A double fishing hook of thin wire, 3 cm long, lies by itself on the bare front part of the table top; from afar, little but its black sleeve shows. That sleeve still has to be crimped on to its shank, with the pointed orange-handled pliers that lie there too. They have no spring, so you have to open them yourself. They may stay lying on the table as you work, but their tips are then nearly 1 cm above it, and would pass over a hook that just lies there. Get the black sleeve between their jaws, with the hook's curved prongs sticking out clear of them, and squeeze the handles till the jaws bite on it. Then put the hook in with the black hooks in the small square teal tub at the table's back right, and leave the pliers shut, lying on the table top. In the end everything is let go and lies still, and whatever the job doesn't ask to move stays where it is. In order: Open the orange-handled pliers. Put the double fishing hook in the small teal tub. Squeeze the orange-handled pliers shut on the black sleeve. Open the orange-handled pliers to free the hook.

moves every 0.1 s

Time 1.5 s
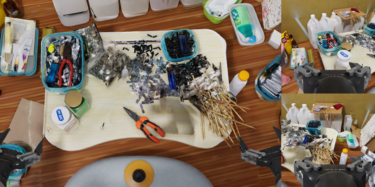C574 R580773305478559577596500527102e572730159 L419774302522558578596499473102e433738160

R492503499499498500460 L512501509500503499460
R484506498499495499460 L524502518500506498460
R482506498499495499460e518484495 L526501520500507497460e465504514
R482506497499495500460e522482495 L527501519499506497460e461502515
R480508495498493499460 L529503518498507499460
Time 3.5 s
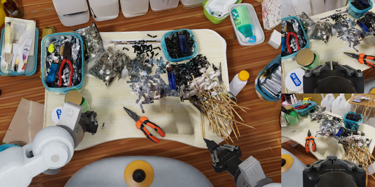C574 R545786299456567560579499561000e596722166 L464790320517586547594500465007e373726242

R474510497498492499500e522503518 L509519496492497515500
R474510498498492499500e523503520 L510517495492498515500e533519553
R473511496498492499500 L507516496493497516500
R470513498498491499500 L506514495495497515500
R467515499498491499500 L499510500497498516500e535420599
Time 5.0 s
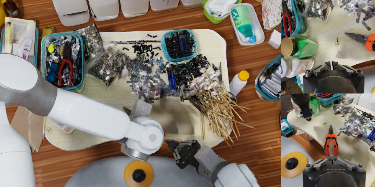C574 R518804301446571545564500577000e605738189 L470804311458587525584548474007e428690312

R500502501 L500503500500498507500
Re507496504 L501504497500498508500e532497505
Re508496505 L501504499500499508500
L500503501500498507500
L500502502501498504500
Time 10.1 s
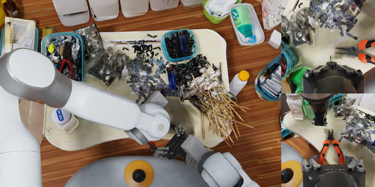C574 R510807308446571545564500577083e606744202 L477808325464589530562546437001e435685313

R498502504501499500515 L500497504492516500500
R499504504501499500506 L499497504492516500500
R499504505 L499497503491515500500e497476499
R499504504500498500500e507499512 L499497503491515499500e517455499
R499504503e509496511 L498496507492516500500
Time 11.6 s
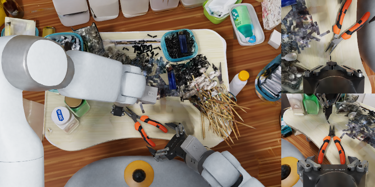C574 R510812308444571543562500579093e610742207 L479806328486599503484501401001e447654309

R500499502e507495507 L498497509493515500500
Re509494508 L500498508493515500500e492506502
L500499507492515500500e490511504
L504501506491515498500
L504502507491515498500
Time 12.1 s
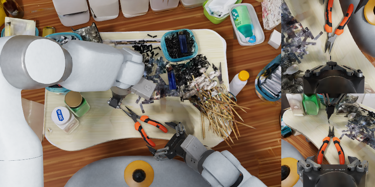C574 R510811308444571543562500579093e612741209 L479806331487599492456487411001e445657310

L501503508494511500500e492517505
Re509494508 L500504508496508501500e485521506
Re509493509 L505504504496506499500
L506504505496506499500
L503503505497505499500e490516503
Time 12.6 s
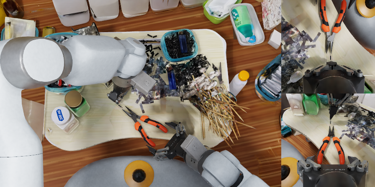C574 R510812308445571543562500579093e614740211 L479808333485598486443480420001e443663312

L501502504e488513502
L502501501
L502499501
hold
hold
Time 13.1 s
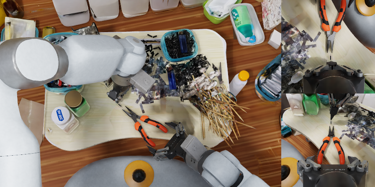C574 R510812308445571543562500579093e614739211 L480808334486598485442480421001e440667312

hold
L503501500
L505503499
L505504498e490515502
L505503497e485518502
L507502495
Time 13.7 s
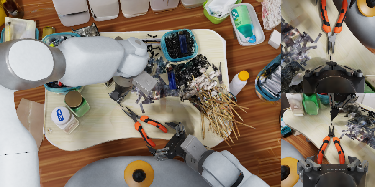C574 R510812308445571543562500579093e614739211 L481809333486598485442480421001e437671313

L506501497
L503500497e491511501
L503500496e489514501
L505501495
L503501497
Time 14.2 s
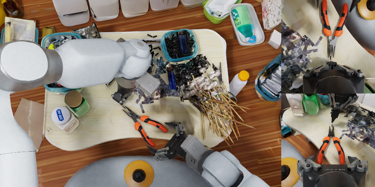C574 R510812308445571543562500579093e614739211 L483809332486598485442480421001e434674313

hold
hold
hold
R500500500500500500460
R500500500500500500460
R500500500500500500460
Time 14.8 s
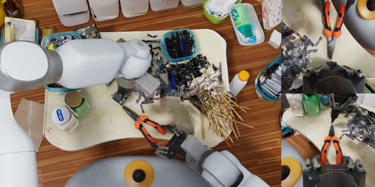C574 R510812308444571543562500579061e614739211 L483809332486598485442480421001e434675313

R500500500500500500466
R500500500500500500473
R500500500500500500474
R501500500500500500475
R501500500500501500476
hold
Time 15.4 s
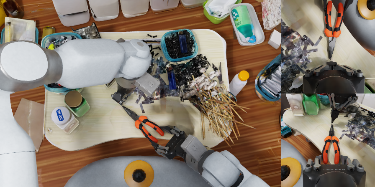C574 R510811308444571544562500579054e614739211 L483809332486598485442480421001e434675313

hold
hold
hold
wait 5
R500500501500500500516
R500500501500500500516
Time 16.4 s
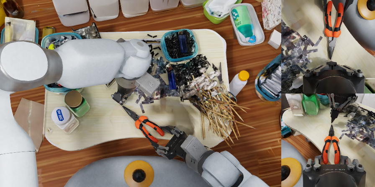C574 R511812308445571544562500578059e614739211 L483809332486598485442480421001e434675313

R500500500500500500514
R498499500500499500505 L499500502
L499500502
L499500502
R499501498 L499500502
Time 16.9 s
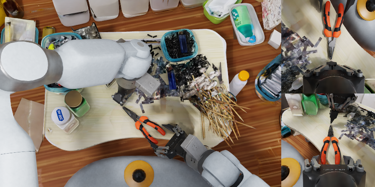C574 R510811309445571544562500578068e614739211 L483809332486598485442479421001e433674312

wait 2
L496498504
L492496508
L494488515503498498500
L497481521506496497500e475497496
Re507495507 L508474521508495494500e472497494
Re508494509 L518473516507494491500
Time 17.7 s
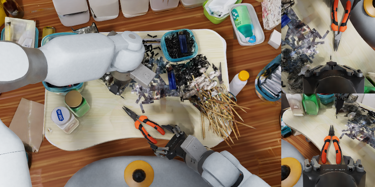C574 R510812308445571543562500579068e615739212 L483802340492599493446489417000e426673311

L518474514507495492500
R499499501501500500461 L518474517508494493500
R500499501500500500461 L521475518509494492500
R500500500500501500471 L519478516508495493500
R500500500500500500480e508493509 L520483516508494493500
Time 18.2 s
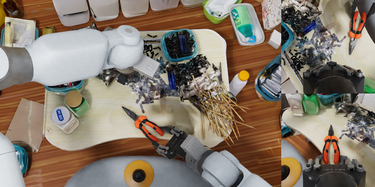C574 R510812309445571544562500578051e616738214 L492791349504600508455509411000e420669308

R500500500500500500480e509493510 L525486520509494492500
R500500500500500500480 L522489516507495493500
L523494516506495493500
L527497520507494492500
Re507494509 L525498519507494493500
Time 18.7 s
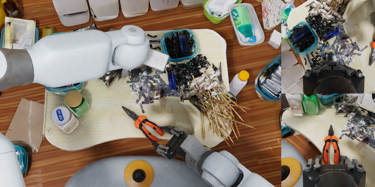C574 R510812309445571544562500578051e617737216 L503786360514596523466527410000e419673309

R500500500500500500522e508493510 L526498518507494493500e510507504
R500500500500499500522 L529498521508494492500e512508504
R500500500500500500518 L525499520508495494500
R501500500500500500505 L524501519507494494500
L528501521508494492500
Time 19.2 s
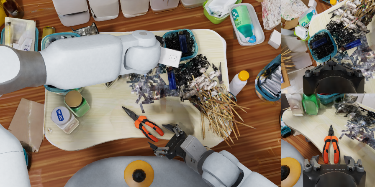C574 R510812308445571544562500578071e619735218 L517785371522589539480544412000e424679311

Re506494509 L526501519507495493500
R501490499e510489509 L517509513504496496500e516506504
R503480498 L511516510503497498500e516507503
R507470493 L504521506
R512468489 L502521503
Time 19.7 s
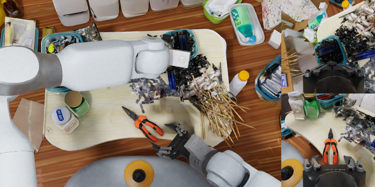C574 R513804307445571544562500578071e624728220 L524791376525585546487551415000e431684313

R516472483 L500512502
R515476483 L500505501
R513482485e519459504 Le506488501
R507489491e512473507 Le507486501
R506492491 L498498503
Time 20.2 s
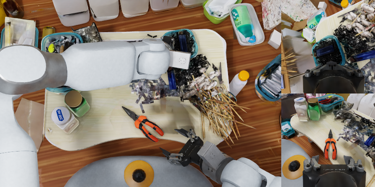C574 R519795301445571544562500579071e632711220 L524793376525585546487550415000e433683313

R506490492 L498499502
R506491492
R505493493 Le506489500
R504494494 Le507487501
R503495495
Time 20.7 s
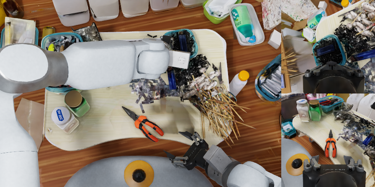C574 R522791298445571544562500579071e635702221 L524793377525585546487550415000e435681313

R503495496
R503495496
R503496496
R502496496 Le506489500
R501497497 Le506490500
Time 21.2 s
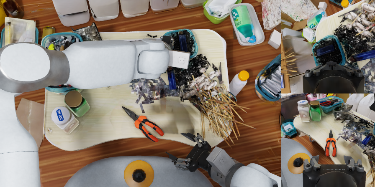C574 R523789297445571544562500579071e636697223 L524793376525585546487550415000e436679313

R500499499
R500499499
hold
hold
hold
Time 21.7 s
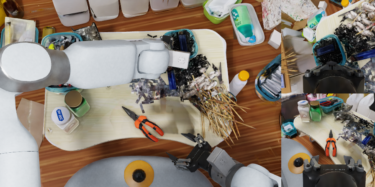C574 R523789297445571544562500579071e636696223 L524793377525585546487550415000e436678313

hold
hold
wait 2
L500500500500500500516
L500500500500500500516
L500500500500500500513
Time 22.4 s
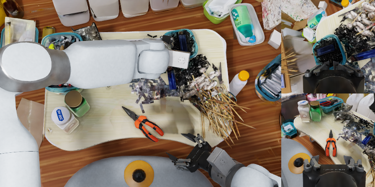C574 R523789297445571544562500579071e636696223 L524793377525585546487550415013e436678313

hold
hold
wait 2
L497491495
L494483491
L485475487
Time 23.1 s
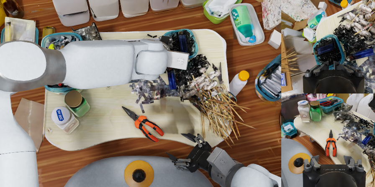C574 R523789297445571544562500579071e636696223 L522789374525585546487550415015e433674312

L477473485
L468473483
L464473482e468463485
L461473482e470460482
L460473483
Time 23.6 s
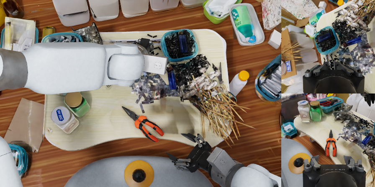C574 R523789297445571544562500579071e636696223 L506775366525585547487551415015e419660306

L475485489
L492496494
L500501498
Le502496499
hold
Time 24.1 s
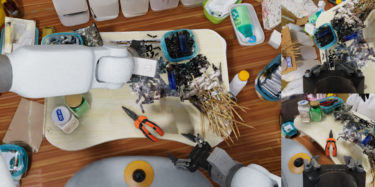C574 R523789297445571544562500579071e636696223 L502773364525585546487550415015e414656303

hold
hold
hold
hold
hold
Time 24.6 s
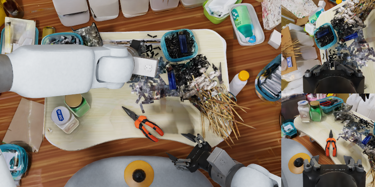C574 R523789297445571544562500579071e636696223 L502773364525585546487550415015e415656303

hold
hold
hold
hold
hold
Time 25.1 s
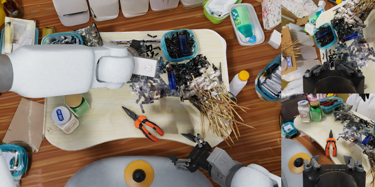C574 R523789297445571544562500579071e636696223 L502773364525585546487550415015e415656303

hold
hold
hold
hold
hold
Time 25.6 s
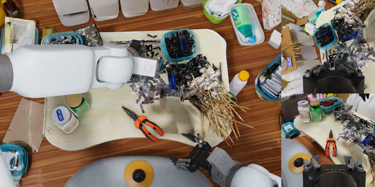C574 R523789297445571544562500579071e636696223 L502773364525585546487550415015e415656303

done
